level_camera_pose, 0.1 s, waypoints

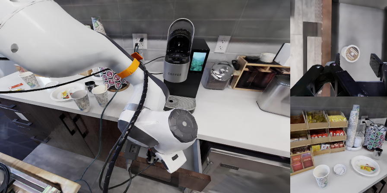R 10 503 274, -18 92 35, 24 -31 92, 54. Camera 495, -2 61 79, 100 3 0
R502626319482592535524469592054

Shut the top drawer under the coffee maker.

R495623314480586546548468581054
